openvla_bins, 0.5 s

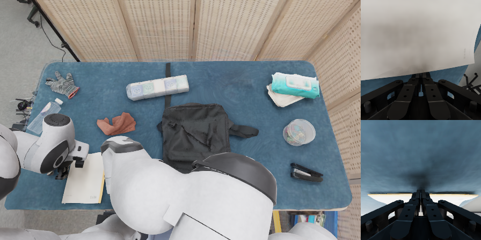R -298 232 807, -73 23 65, -4 93 -37, 1. L -480 225 809, -32 69 65, 12 71 -70, 2. Camera 853, -1 -36 -93

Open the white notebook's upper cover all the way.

128 128 128 128 128 128 0 136 128 128 128 128 128 4
